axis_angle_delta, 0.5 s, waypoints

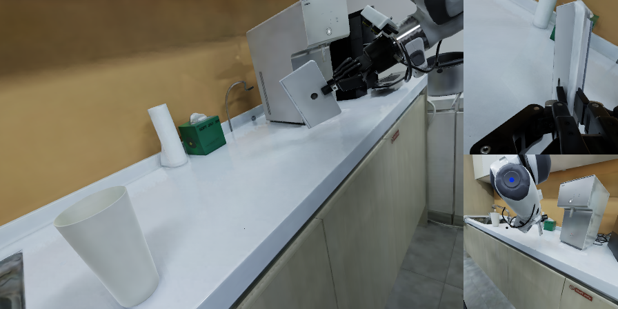R 532 -164 143, 84 41 -36, 52 -80 30, 11. Camera 205 457 254, 75 -58 -32, -66 -70 -27

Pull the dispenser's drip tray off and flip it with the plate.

position: 1.3 5.5 -2.9; rotation: -0.75 -0.41 0.52 37.5; gripper: 0.0
